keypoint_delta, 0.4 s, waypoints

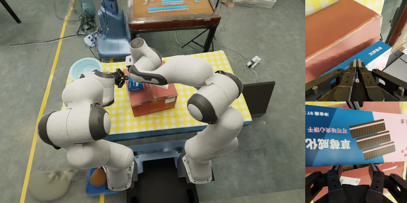R -68 920 697, 5 99 16, -4 -16 99, 51. L -189 941 690, 55 65 52, -7 -59 81, 1. Camera 1192, -1 88 48, 100 1 0

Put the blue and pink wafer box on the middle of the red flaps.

R551502488498503506499495513 L565503496508493497507489505
